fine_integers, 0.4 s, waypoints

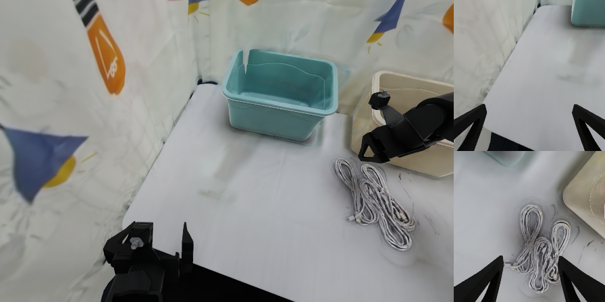R 453 -329 139, 11 2 -99, 29 -96 1, 61. L 289 162 120, 85 7 -53, 1 -99 -12, 99. Base. Camera 218 24 557, 50 0 -86, 0 -100 0
45313,-32866,13922,-30980,-4584,-1764,6136,28908,16224,11977,-26528,829,-14648,9908,0,0,0

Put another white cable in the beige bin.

44791,-32010,9331,-31134,-2924,-1954,6314,28910,16226,11956,-26524,815,-14665,9908,0,0,-2
